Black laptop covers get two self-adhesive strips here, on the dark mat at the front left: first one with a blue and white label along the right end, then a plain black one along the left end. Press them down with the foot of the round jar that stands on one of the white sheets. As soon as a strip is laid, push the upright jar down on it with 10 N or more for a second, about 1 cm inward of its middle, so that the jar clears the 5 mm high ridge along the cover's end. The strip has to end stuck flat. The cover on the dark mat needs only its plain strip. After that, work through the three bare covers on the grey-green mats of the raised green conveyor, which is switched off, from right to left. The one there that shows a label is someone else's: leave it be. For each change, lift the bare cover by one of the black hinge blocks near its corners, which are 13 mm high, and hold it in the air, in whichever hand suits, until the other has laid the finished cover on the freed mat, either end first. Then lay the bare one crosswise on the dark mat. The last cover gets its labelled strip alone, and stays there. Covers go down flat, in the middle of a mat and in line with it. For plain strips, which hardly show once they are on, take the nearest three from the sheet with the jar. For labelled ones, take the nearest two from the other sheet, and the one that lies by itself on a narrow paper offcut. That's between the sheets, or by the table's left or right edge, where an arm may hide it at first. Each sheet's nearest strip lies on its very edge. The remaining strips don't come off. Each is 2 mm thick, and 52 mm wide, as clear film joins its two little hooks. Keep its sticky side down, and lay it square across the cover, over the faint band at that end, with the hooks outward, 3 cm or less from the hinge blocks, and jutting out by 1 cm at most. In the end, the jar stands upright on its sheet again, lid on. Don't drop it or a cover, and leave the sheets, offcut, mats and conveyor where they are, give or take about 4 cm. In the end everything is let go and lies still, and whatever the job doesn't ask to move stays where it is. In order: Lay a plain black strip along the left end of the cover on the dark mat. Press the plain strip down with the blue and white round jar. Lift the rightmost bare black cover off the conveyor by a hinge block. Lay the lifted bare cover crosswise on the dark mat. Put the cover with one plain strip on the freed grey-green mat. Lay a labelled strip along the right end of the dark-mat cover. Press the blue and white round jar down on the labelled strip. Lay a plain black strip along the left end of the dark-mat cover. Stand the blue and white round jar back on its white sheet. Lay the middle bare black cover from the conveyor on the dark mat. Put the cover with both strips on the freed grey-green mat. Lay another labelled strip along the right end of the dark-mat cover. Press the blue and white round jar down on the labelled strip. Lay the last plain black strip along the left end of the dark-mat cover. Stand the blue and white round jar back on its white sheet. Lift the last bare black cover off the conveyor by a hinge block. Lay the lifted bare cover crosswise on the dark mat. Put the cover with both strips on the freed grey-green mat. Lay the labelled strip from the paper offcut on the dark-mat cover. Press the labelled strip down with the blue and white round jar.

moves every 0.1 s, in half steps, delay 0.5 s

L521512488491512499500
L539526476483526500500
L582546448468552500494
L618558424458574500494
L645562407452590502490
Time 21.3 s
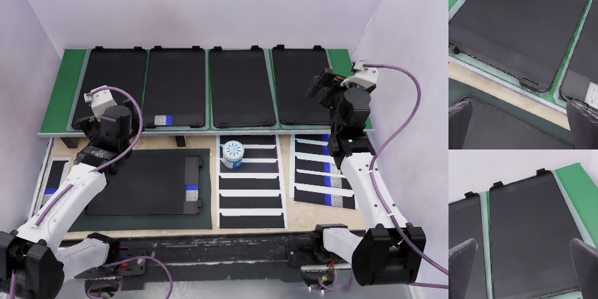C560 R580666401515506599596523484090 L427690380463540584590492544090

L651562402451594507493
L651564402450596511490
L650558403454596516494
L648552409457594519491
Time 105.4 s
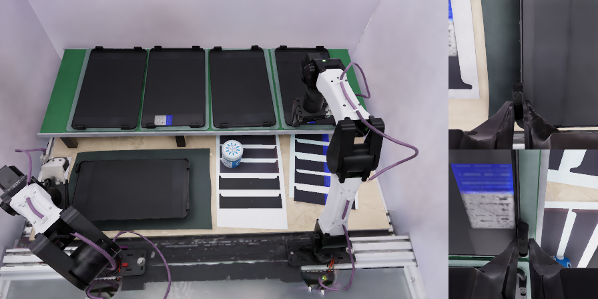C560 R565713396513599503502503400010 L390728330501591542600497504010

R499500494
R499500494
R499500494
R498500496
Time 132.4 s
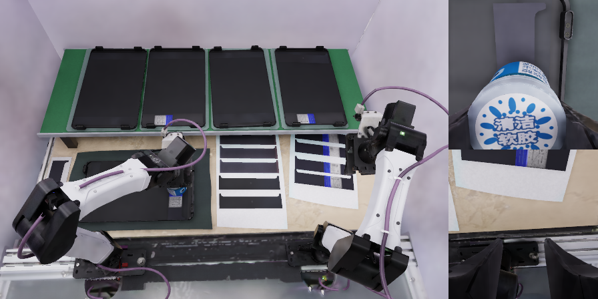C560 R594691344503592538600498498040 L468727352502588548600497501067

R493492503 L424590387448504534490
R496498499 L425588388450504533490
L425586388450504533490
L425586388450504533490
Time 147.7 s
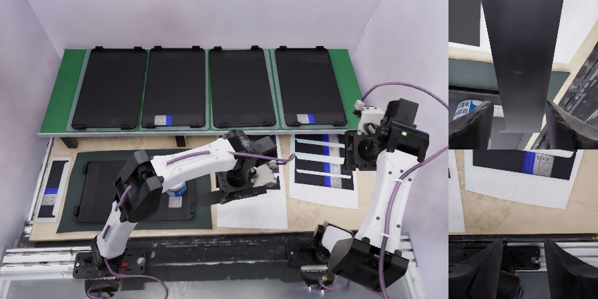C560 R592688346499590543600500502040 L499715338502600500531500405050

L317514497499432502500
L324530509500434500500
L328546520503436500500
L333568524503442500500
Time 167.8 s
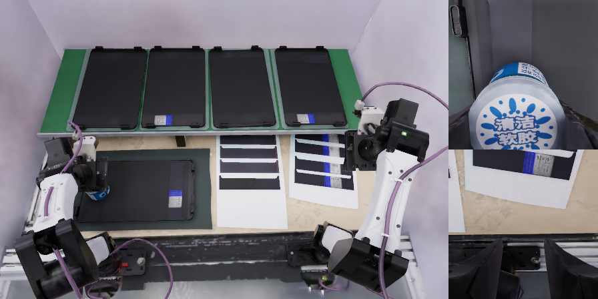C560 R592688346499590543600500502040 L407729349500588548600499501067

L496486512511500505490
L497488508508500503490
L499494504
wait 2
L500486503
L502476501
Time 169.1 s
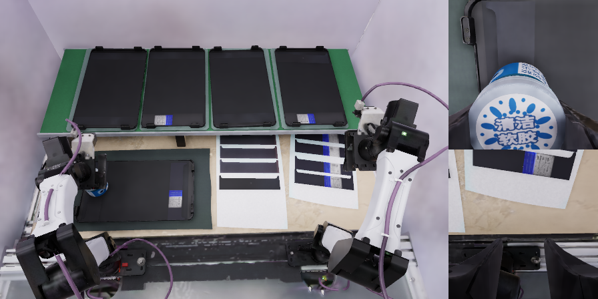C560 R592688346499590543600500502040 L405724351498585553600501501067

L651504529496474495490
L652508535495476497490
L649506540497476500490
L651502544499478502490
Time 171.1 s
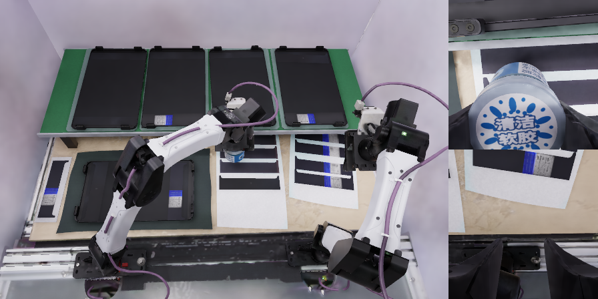C560 R592688346499590543600500502040 L516722379507588548600493498067

L482518497505494511490
L479518495505494511490
L479518495503494512490
L479518495503494512490
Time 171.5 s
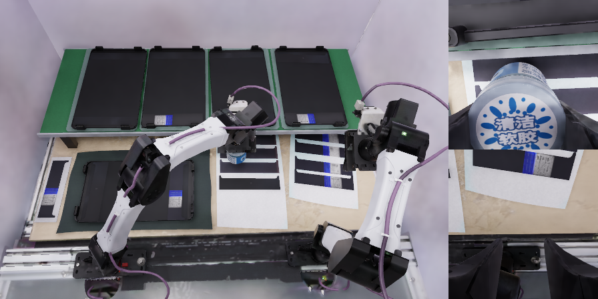C560 R592688346499590543600500502040 L517724380507587549600492499067

L481512496505494511490
L486510495504496508490
L492506494501498506490
hold
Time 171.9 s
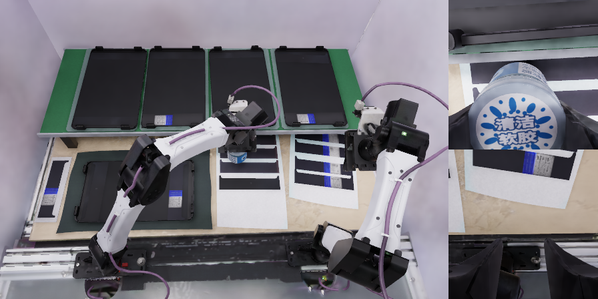C560 R592688346499590543600500502040 L517724380507587550600492499067

L502492501
L502492501
L502492501
L502492501
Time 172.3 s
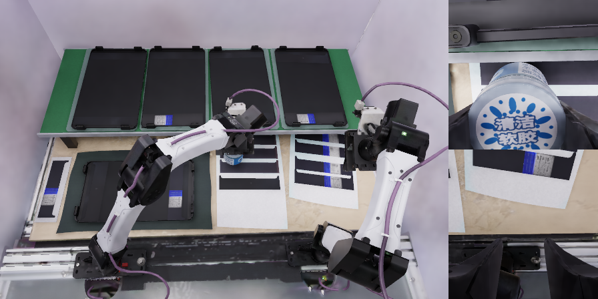C560 R592688346499590543600500502040 L514727380501586551600497501067

L502494501
L502492501
L502494501
L502494501
L502494501
L502496501
L502498501
L502502501
L501508498499500502490
L501514498
L501518498498500503490
L500522497
L500526497497500505490
L500528497497500505524
L500528497497500505524
L500528497497500505523
L498530496495500507500
L496532495494500505500
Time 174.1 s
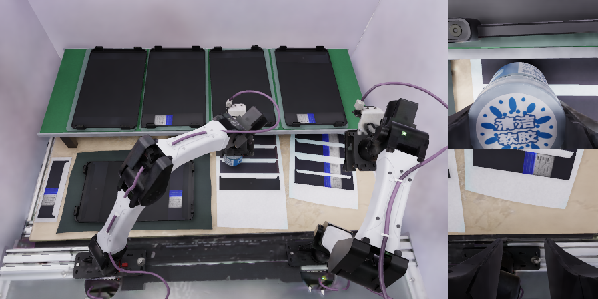C560 R592688346499590543600500502040 L514727380501586551600498502067

L495532494494500505500
L495526494495500507500
L495514494
L496508495
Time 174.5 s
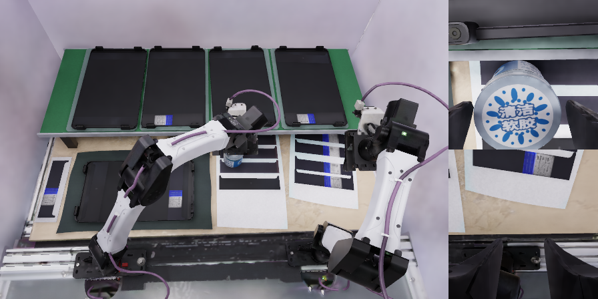C560 R592688346499590543600500502040 L515727380502586551600497502090

L496502495
L495502497
L497502498
L497502498
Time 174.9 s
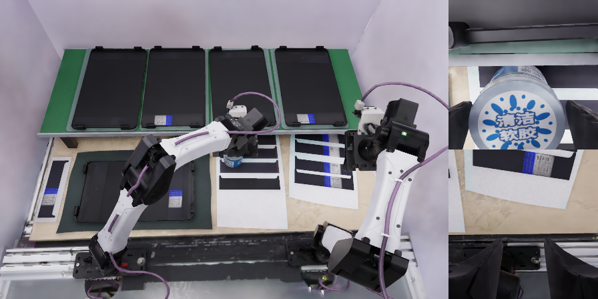C560 R592688346499590543600500502040 L514730380500587550600499502090

hold
hold
hold
L499496494
L499494492
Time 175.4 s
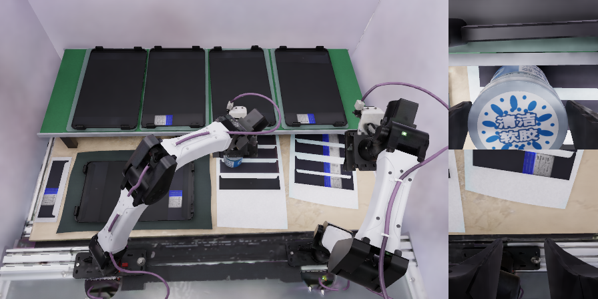C560 R592688346499590543600500502040 L514730380499587550600500502090

L498484482
L499476474
R487500511501494498500 L497460466
R475502521501486498500 L496444460
R436508548504466498500 L496416458
R408512570505452496500 L494394457505498493500
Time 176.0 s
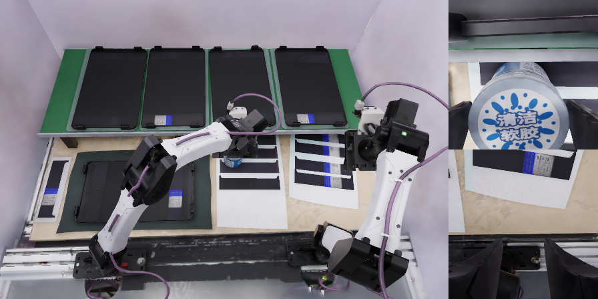C560 R592688346499590543600500502040 L514731379499587549600500502090

R376518588503434495500 L485392455509496491493
R361524592503426495500 L478396455511494488493
R355524593503422495500 L456426444518492486462
R353516596506420495500 L432462430522492486466
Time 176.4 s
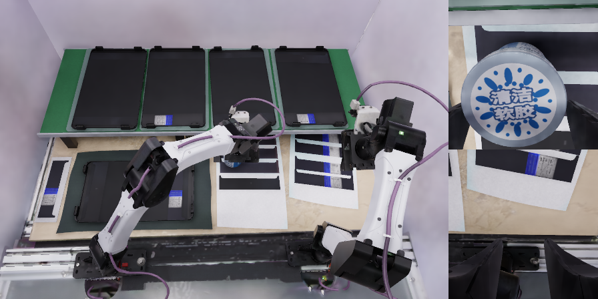C560 R588688348497590543599499510040 L515729373497588548600503501090

R353508599511416495500 L407500409523492489460
R350506597511412495500 L404512404524492487477
R351512588508410496500 L404520404522494486483
R350512582505408496500 L405524405520496490495
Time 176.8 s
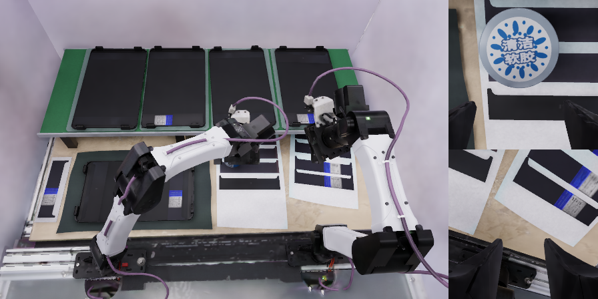C560 R569692357483592536589499545040 L514718367499587550600500501079

R352514576504408498500 L426522425516498492500
R356516571500408497500 L445522443513500492500
R365516561500418497500 L474510474510498493500
R373518557498426499500 L487504493507496493500
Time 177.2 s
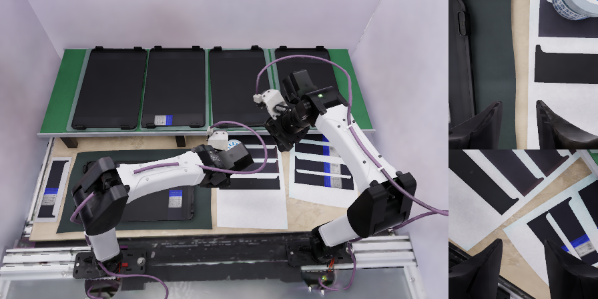C560 R543697372473593524558497581040 L494722346496583555600503502030

R405516540498446499500 L501494506506496492500
R431510527499462502500 L503494507506496492500
R469504502497476500500 L501494506505498493500
R490496490494486501500 L499494504503498495500
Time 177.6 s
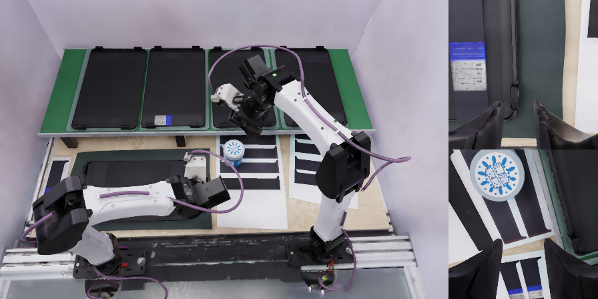C560 R519700388467593513519493598040 L482727334497581559600503501029

R497494483494490501500 L499494504
R495494487496492502500 L499496504
R495498489496494502500
R495498489496494502500
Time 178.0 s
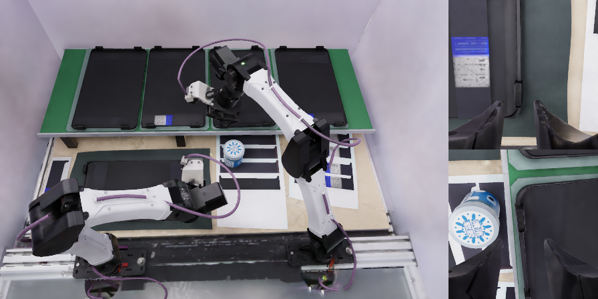C560 R505704396465593508500491600040 L482727334498580560600502502029

R495498489496496502500
R496498492
R496498495
hold
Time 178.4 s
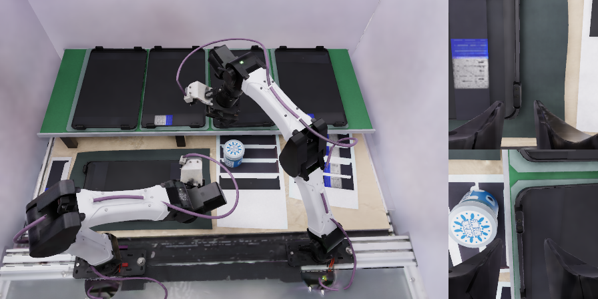C560 R505703396465593507497491600040 L482726334499579561600499502029

hold
hold
hold
R499504504498500499500 L501506498
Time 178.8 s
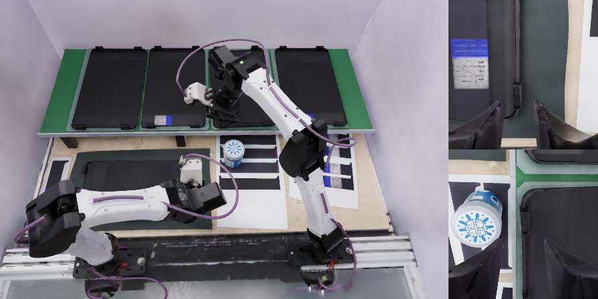C560 R505703394464593505495493600040 L482726334499579561600499502029

R499510504 L501510498
R498522506495500497500 L501522498
R500538503492500494500 L500532500
R501546506490500493500 L502540501
R502546504490500493500 L504542501
R502538504492500494500 L506540502
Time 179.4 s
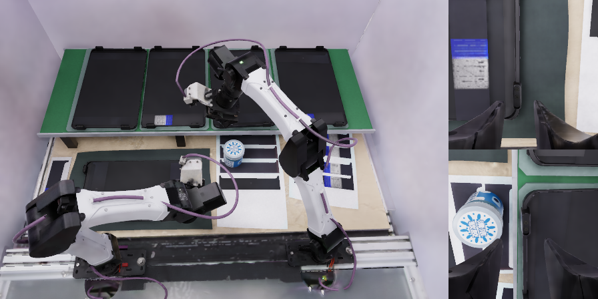C560 R504702395463593505494492600040 L482726334499579561600499502029

R503532502493502495500 L506534502
R503522502495502497500 L506526502
R504518501 L506520502
R504516501 L504516501
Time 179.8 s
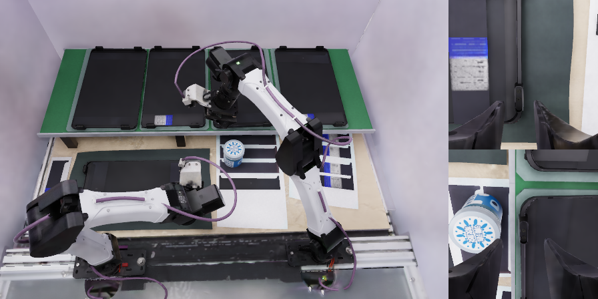C560 R504707395466594502494496600040 L482730334499579561600499502029

R504514501 L502512501
R504514501 L500512500
R504514501 L498512499
R504514501 L498510499
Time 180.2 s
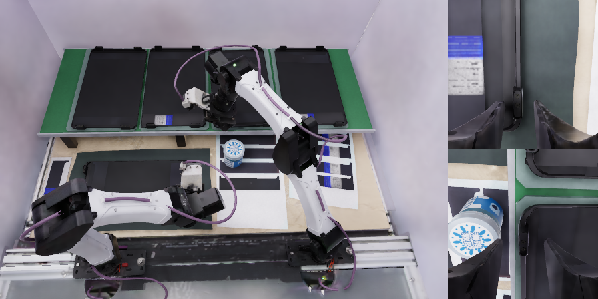C560 R504711395467595499494499600040 L482733334500579561600499502029

R504514501 L498506499
R504510501
R502506501
hold
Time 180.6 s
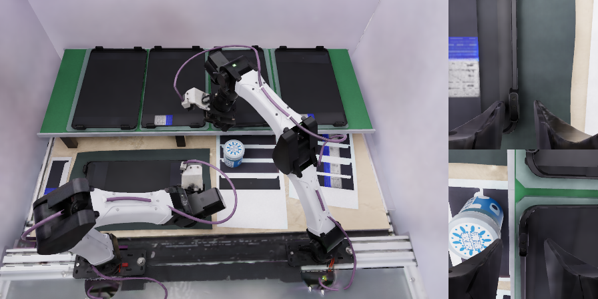C560 R504711395467595499494499600040 L483734334500579561600498502029

hold
hold
hold
R500502500498500499493
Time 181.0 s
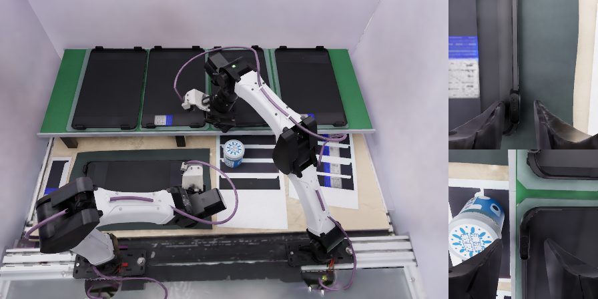C560 R504712395468595499494499600040 L482735334499579561600499502029

R500502500498500499493 L498500499
R502500501498500499468 L496500499500500500478
R501498498498500499472 L496500499500500500478
R502498497498500499475 L496498499500500500479
R502500497500500497491 L500496500501500498491
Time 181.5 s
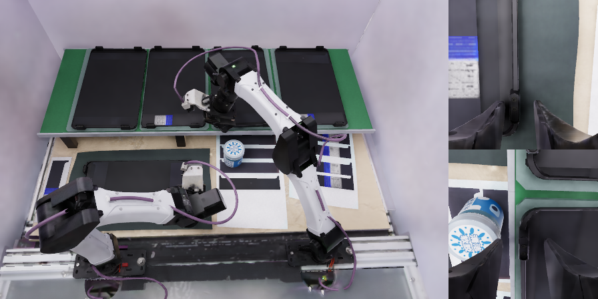C560 R504713395468595499494499600038 L482735334499579561600499502029

R503500500500500497491 L500496500501500498492
R503500500500500497491 L500496500501500498492
hold
hold
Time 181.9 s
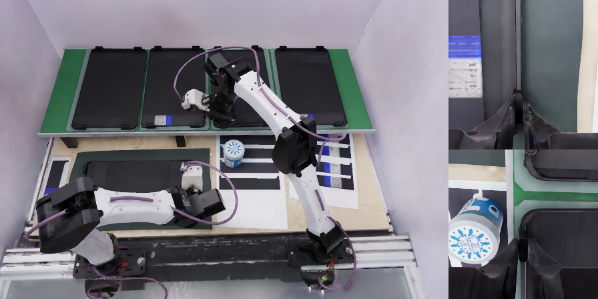C560 R503713396468595499494500600010 L482736334498579561600500502010

hold
hold
R503498500
R502496501504500498491
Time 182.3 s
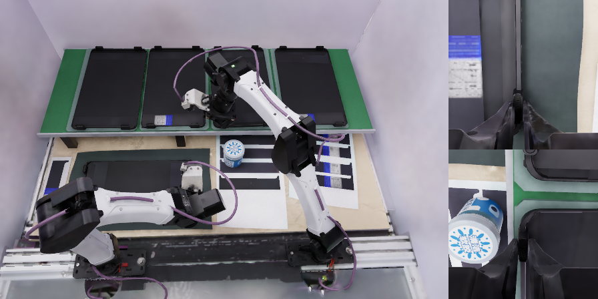C560 R503713396468595498494500600010 L482736334498579561600500502010

R502490501510500497491
R502486501512500497491
R504478498515500493491
R505468496517500493491 L500496500500500503492
R512448484514502490491 L500492500503500507492
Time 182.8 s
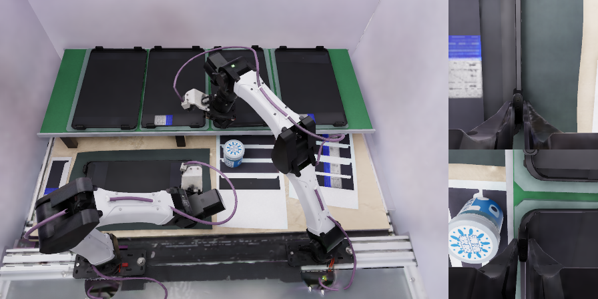C560 R503713396468595498494500600010 L482736334499579561600500502010

R517428473510502490491 L499488502505500511492
R512406467511502495491 L494478501506498516492
R502386467515500503491 L493470503507500522492
R495402479518500506491 L483450500506500526492
R495414487520498507491 L468438497504502532492
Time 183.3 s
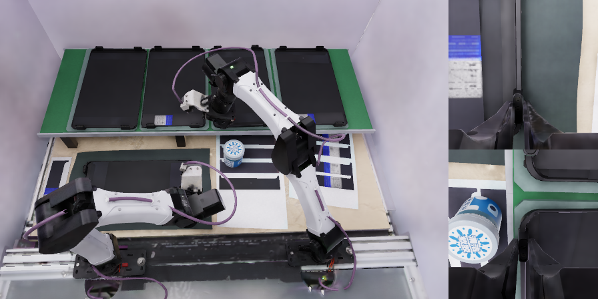C560 R503713395471596501494497600010 L482735334499579561600500502010

R495426497520500507491 L463412496502502531492
R498434506520500510491 L463392496503504527492
R497436510522500511491 L470370498505504521492
R498442513523500509491 L473360500506504516492
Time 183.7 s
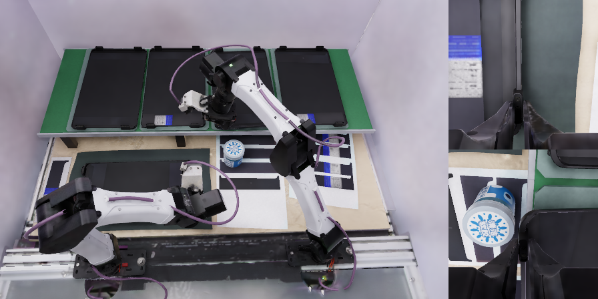C560 R504707390475597499494500600010 L482733334496579561600502504010

R498442513521500508491 L480362503505504513492
R498442513521500508491 L489370505507504510492
R496444512520500510491 L492396504506504509492
R495448511519500511491 L494418505507504507492
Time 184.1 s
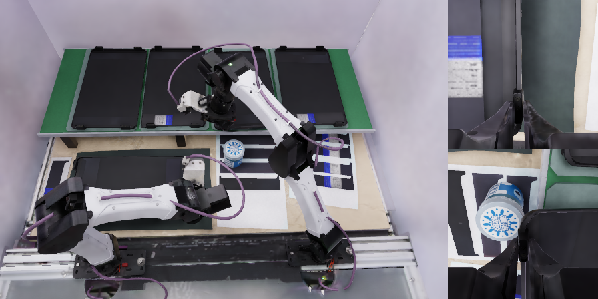C560 R504704388475597498494501600010 L481720333491580560600508504010

R493456510516500509491 L490452503507504510492
R493478507510500507491 L488474503506504512492
R494506505 L489484502505504513492
R495522504 L490484503505504511492
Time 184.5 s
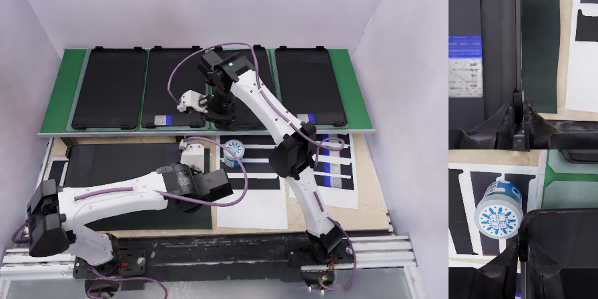C560 R505703388476597500494499600010 L482703334494579561600504504010

R497524500495500497491 L492484504506504509492
R500524500493500495491 L497484505506504509492
R500524500493500495491 L497486505506504509492
R500520500495500497491 L498492503504504508492
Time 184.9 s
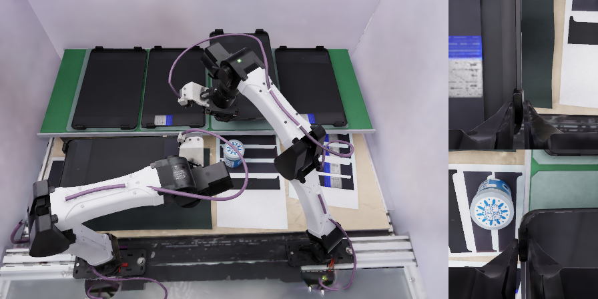C560 R504693389470595509494488599010 L482697334494579562600504504010

R500520500495500497491 L496500502503502507492
R501516498 L496504502501502506492
R500510500
R500508500
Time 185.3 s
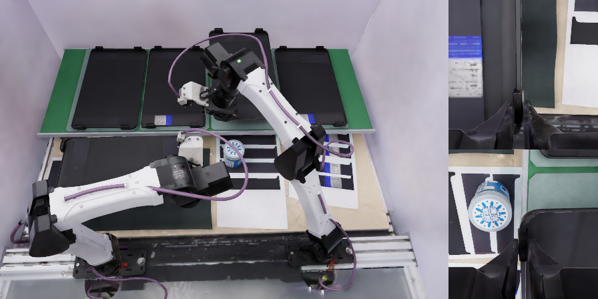C560 R504694389470595509495488599010 L482695334493578562600505504010

hold
hold
R500494500
R500494500
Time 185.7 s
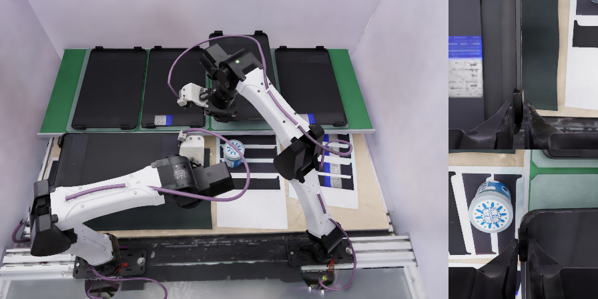C560 R504696389471595508494490599010 L481694334492576564600508504010

R500496500
R500494500
R500496500
R500496500
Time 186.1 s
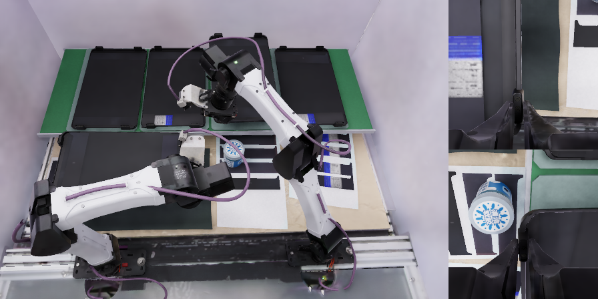C560 R504697389472596507494491599010 L481694335492576564600508503010

R500496500
R500496500
R513494502503496502491
R527494504505494506491
R570492496507492505491 L513502512500516500492
R606472490511490508491 L530500524500532500492
R643454486515490510491 L553496553501564498492
R656448484517490510491 L573488577502588497492
R658462478514488508491 L576484593503602492492
R656482471509484504491 L581474597505608489492
R651494468505484503491 L581474593505610486492
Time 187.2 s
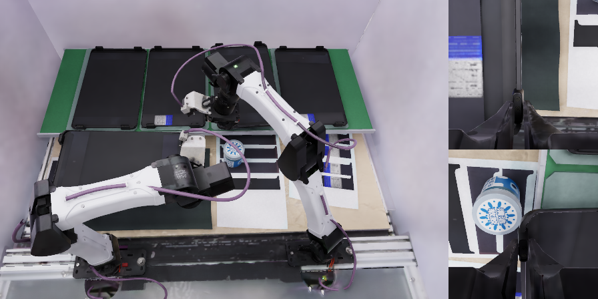C560 R512703386475597501492497600010 L482695335494576565599510498010

R649496466503484502491 L584472589506610485492
R641494468503488502491 L584476589506610482492
R633492465503492502491 L590476591504608481492
R599492468502494504491 L593462596506608475492
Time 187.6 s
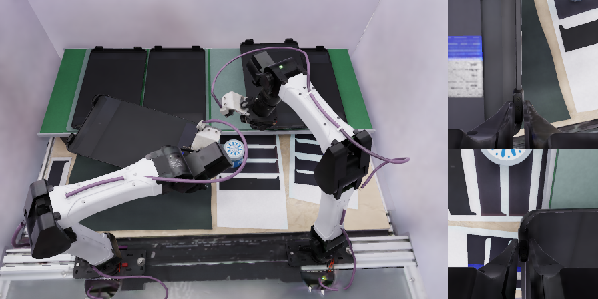C560 R535697383473596506494492599010 L486697345509578562594514468010

R567494472499496504491 L595450597508606469492
R525494479499492504491 L589446596508604469492
R500498483498490506491 L581448590504602471492
R492498484498492506491 L580446601507586470492
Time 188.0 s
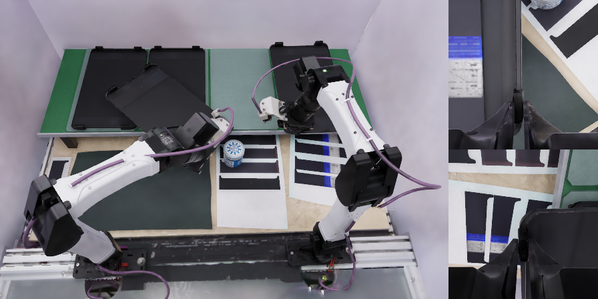C560 R563697380474596508495491599010 L489701359531584544567513427010

R492498484498494506491 L577444612510570468492
R492498484498494506491 L570452594513550468492
R493498483498494506491 L561458576513538468492
R492496484498496506491 L550472540509526470492
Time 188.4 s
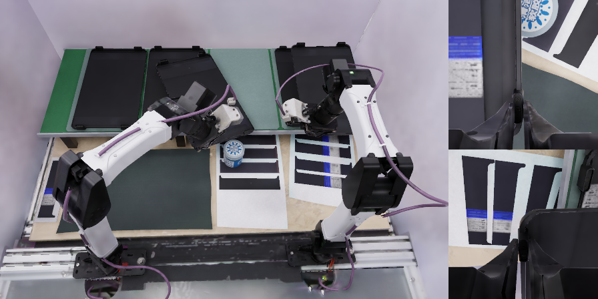C560 R573697379475596509497490599010 L495702373546585525537508407010

R494494488 L547476524508520469492
R496494495 L543474516508514469492
L543470516509512467492
L542466517509510467492
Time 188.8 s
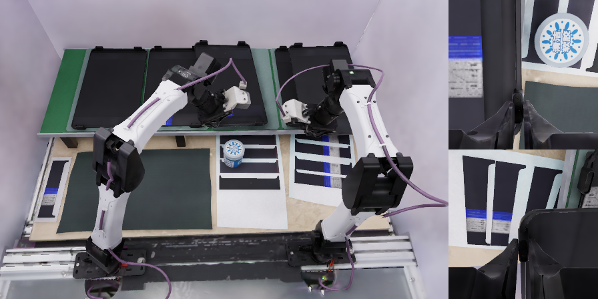C560 R572697378474596508495491599010 L501703391552585511509507401010

L539462518509508470492
L536460516510508473492
L536458516510508473492
L536458516510508473492
